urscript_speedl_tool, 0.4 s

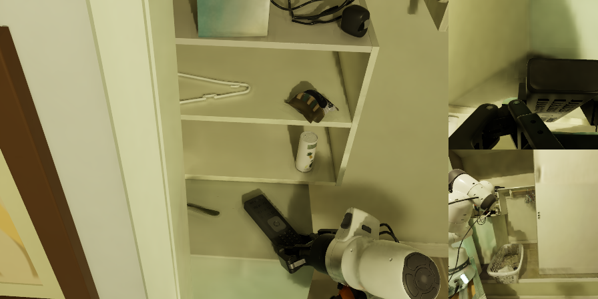R 147 830 586, -42 65 63, -84 -2 -54, 52. Camera 1658, 1 69 72, 100 -1 0

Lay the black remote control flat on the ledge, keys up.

speedl(in_tool([-0.001, -0.002, 0.000, 0.02, -0.02, -0.04]), a=5)
rq_move(0)
